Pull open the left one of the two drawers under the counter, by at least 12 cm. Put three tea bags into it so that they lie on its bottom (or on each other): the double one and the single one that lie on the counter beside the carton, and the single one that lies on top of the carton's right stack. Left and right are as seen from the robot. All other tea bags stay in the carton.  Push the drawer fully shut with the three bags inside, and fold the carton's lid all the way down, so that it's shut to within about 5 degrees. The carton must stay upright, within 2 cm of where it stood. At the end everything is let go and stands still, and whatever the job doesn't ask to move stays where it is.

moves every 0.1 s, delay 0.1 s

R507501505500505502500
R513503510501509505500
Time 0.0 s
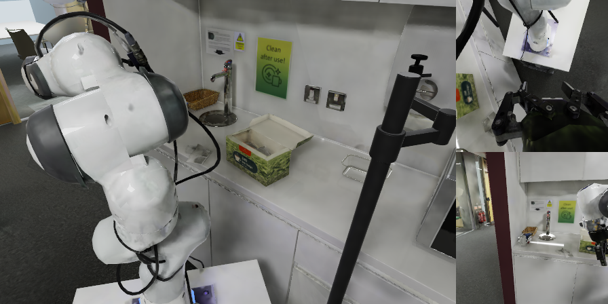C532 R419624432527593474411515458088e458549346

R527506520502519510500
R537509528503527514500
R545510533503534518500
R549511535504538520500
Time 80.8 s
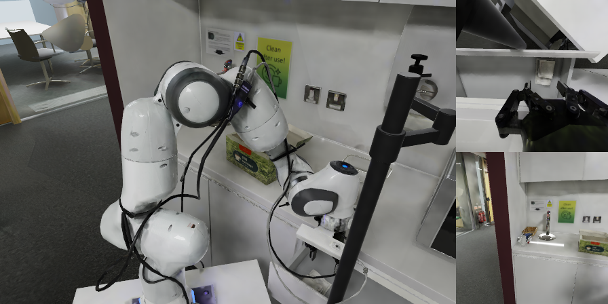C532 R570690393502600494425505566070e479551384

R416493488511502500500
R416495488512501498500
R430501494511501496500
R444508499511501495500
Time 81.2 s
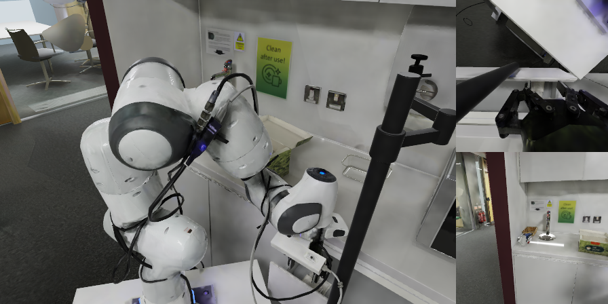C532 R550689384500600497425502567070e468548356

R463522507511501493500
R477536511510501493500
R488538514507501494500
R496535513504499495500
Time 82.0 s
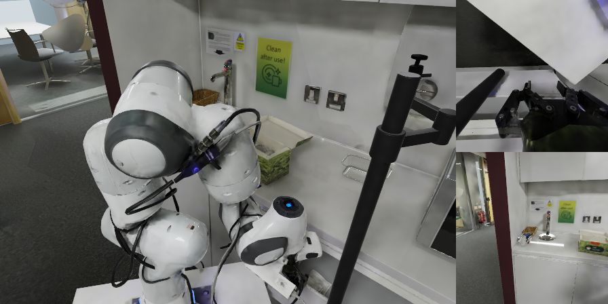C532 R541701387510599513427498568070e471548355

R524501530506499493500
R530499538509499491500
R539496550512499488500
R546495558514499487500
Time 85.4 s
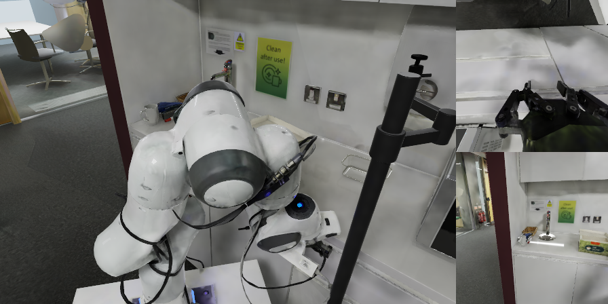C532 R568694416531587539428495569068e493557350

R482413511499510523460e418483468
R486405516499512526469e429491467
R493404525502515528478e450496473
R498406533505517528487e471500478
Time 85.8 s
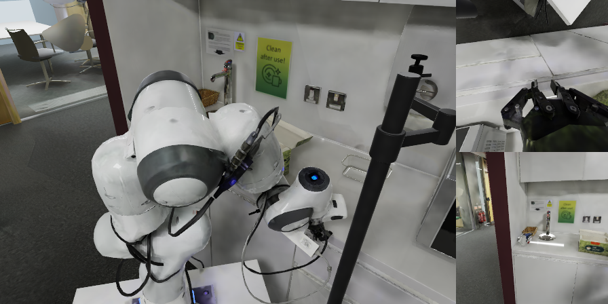C532 R564678418517591537434483573035e478552345

R502423545510519528500
R502449552512519527500
R503476560512520527500
R506491566511521528500
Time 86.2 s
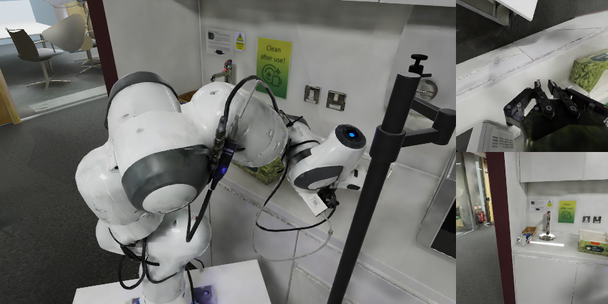C532 R566654430500589546455459579026e474552343

R510499569510521528500
R513500569509521527500
R514499569509521527474
R513497569510521528474
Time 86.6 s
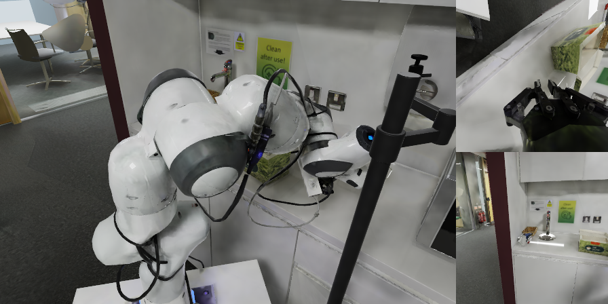C532 R570652450489579560484439578025e486553351

R512497569512522529476
R512498570514522530486
R513501572515522530495
R514503574516522531500
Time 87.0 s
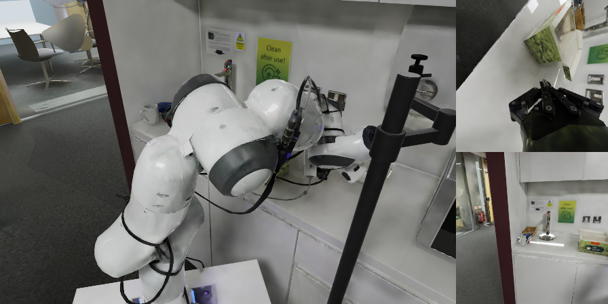C532 R574649469485569571515431570000e498558356

R511508572515520528500
R509512570513518526500
R503520565510513521500
R499525561507510517500
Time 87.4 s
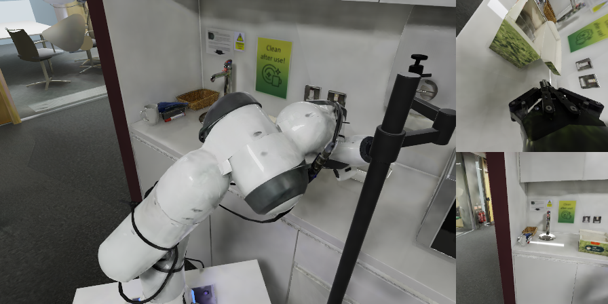C532 R578648487485554583543428554000e511568357

R495530556504507512500
R492533553502505509500
R491530544500503507500
R492527536499502506500
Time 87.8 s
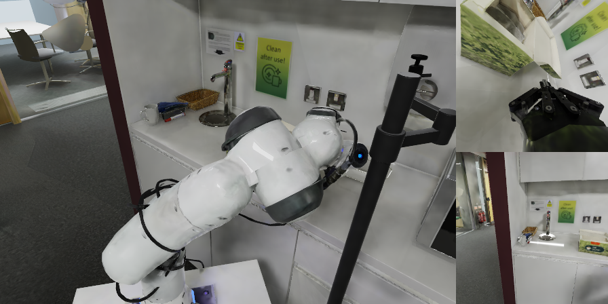C532 R577653501486548587552429548000e519576362

R495521525499502505500
R497516517499502504500
R498513511498502504500
R497512509498502504500
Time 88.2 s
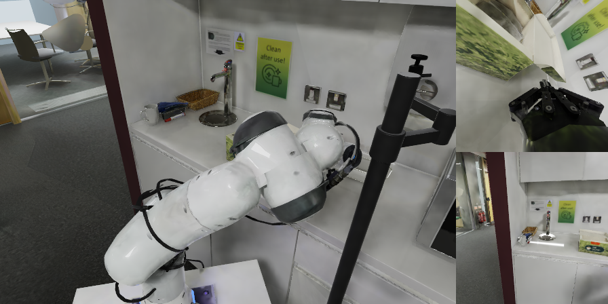C532 R576656506485547587553429547000e523580365

R496512509498501504500
R495513509498501504500
R495512509498501503500
R497509507
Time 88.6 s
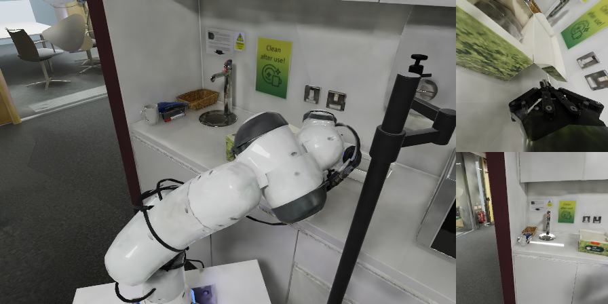C532 R575658507485547587555431547000e523580366

R499505504
hold
R502499498
R502499497
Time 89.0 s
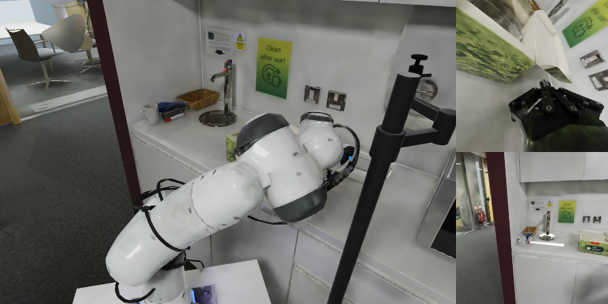C532 R575660509485548587557432547000e524582367

R500499498
R499499498
R498499498
R498499498
R498499498
R498499498
R498499498
R498499499
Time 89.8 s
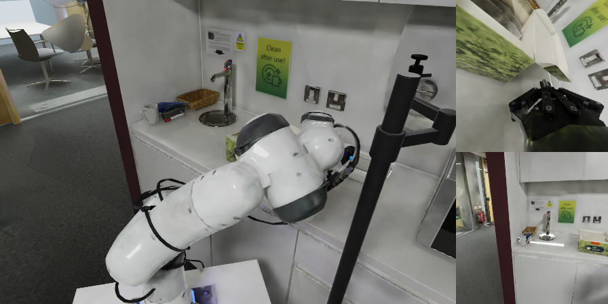C532 R576660509485548587556432547000e524582367

R497499499
R497499499
R497499499
R497500499
R498500499
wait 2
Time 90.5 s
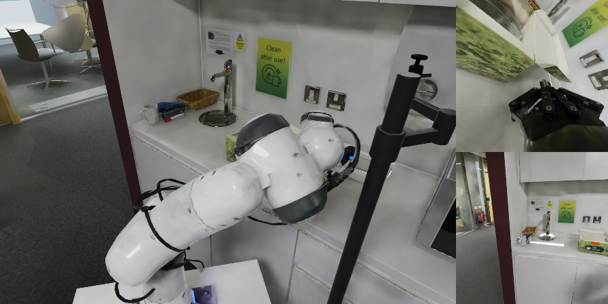C532 R575659509485548587556432547000e524582367

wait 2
R498501509
R495502519
R495499526
R496495532
R503483528
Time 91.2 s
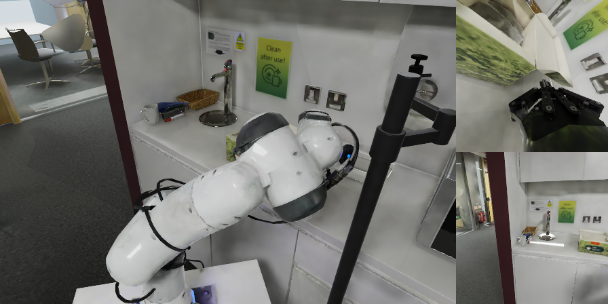C532 R572659511483547586556432548000e524582368

R510473521
R510461511
R506452504
R496447496
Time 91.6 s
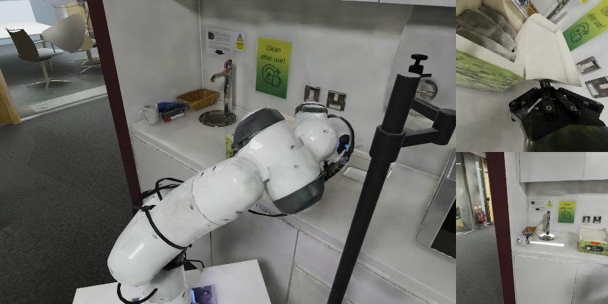C532 R572652517484547587556432547000e523580371

R488446489
R478453479
R470462472
R463476466
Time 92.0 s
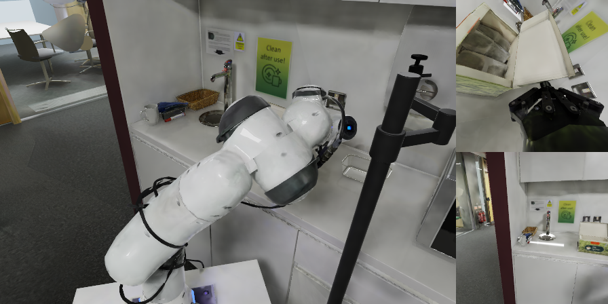C532 R570635514484546587555431547000e516572367

R458486463
R456499463
R455508465
R459518471
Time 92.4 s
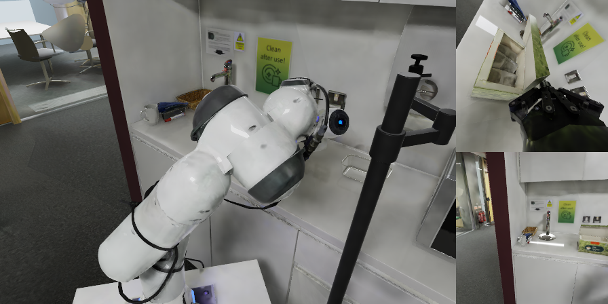C532 R557629505483547587556432548000e506564358

R464523476
R471524483
R476523488502502498500
R482520492503502499500
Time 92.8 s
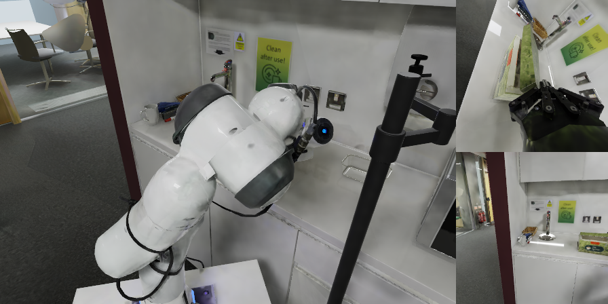C532 R546636497483550585556434550000e501561352

R485518494504501499500
R490516496504501500500
R494514497505501500500
R497513498505502500500
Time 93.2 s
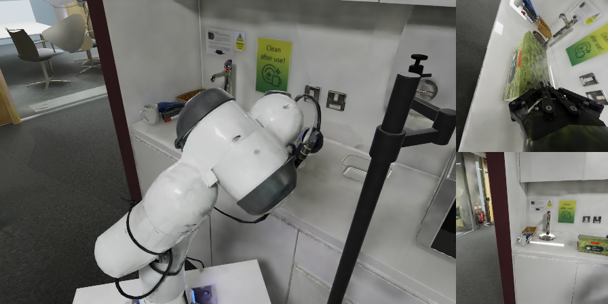C532 R540642495483551584555434551000e502563350

R499514499504502500500
R501511501504502500500
R502507503504502500500
R502507503503502500500
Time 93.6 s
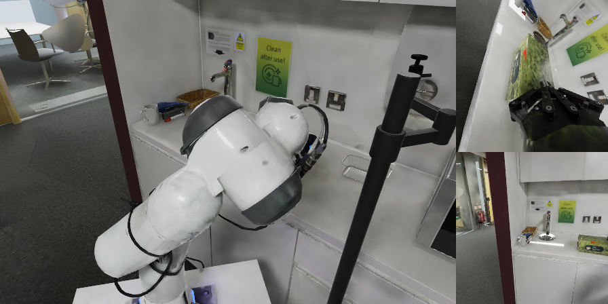C532 R539645494484550585555433550000e504565348

R502507503
R502507503
R502507503
R502507502
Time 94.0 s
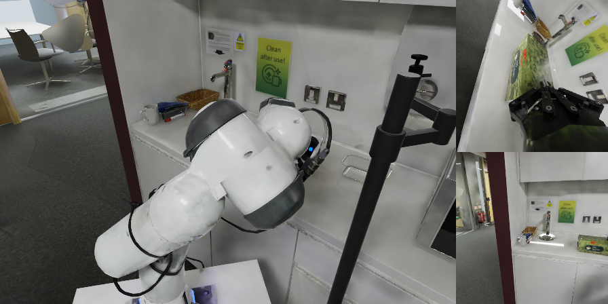C532 R539645494484548586556432548000e506566347

R501507501
R501507500
R501507500
R504496495
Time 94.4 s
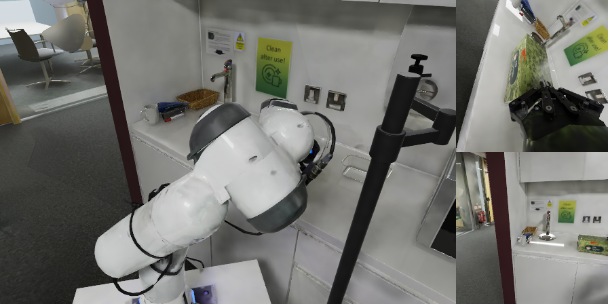C532 R539645495485547587556432547000e507567346

R506485490
R511470478
R516457466
R519459457498500500540
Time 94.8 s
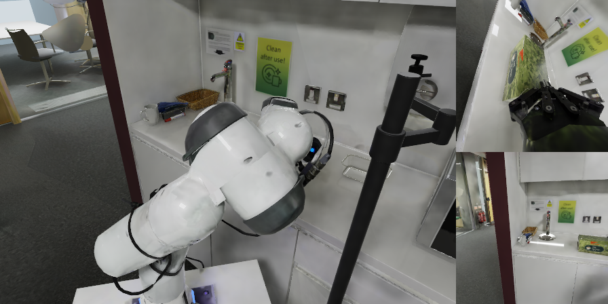C532 R541640493485545588556431545000e504566344

R519468453496500500540
R513481460495499501540
R508489469495499501540
R502496482495499501540
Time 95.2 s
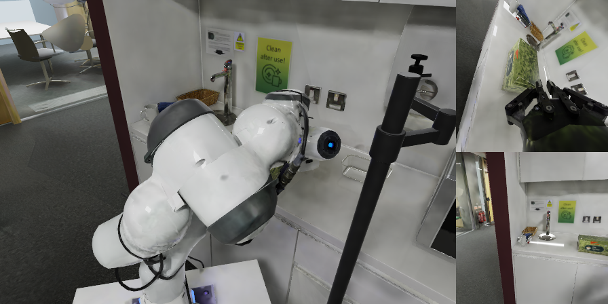C532 R548629480486544588555429544024e492562336

R498500491496499501540
R495502496496499501540
R495502498496499501540
R496502498496499501534
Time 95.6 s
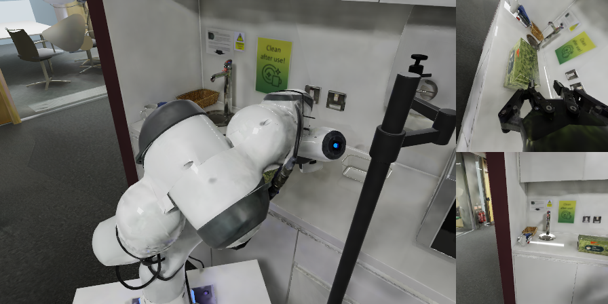C532 R549628478486545588555430545058e490561335

R497501498496500501525
R498501497497500501517
R500501497498500501508
R500501498
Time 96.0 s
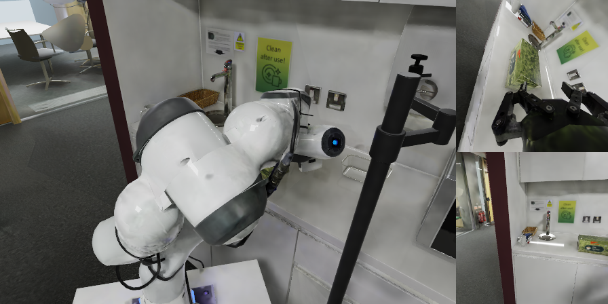C532 R548628477485547587555431547088e489561335

hold
hold
hold
R500498501
R500498501
R500498501
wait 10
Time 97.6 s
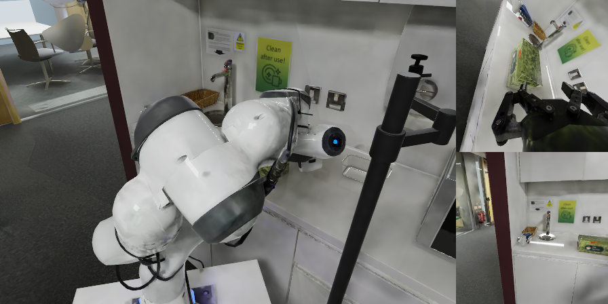C532 R548628477485548587556432547088e488560335

hold
hold
hold
hold
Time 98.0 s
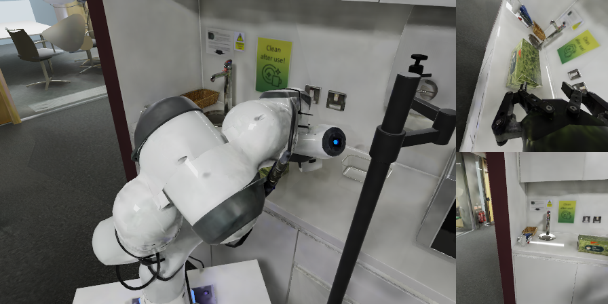C532 R548628477485547587556432547088e488560335

hold
hold
hold
hold
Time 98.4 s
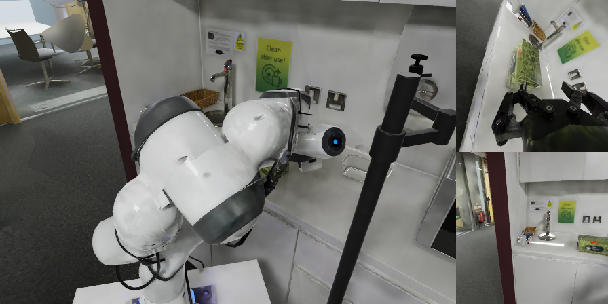C532 R548628477485547587556432547088e488560335

hold
hold
hold
hold
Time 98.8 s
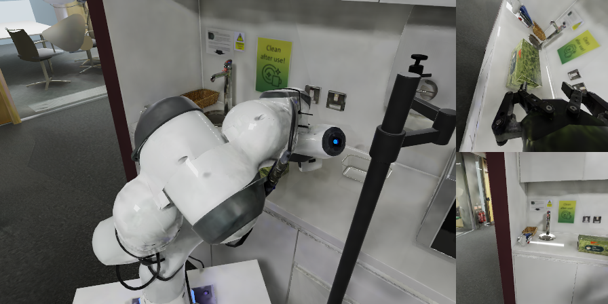C532 R548628477485547587556432547088e488560335

done
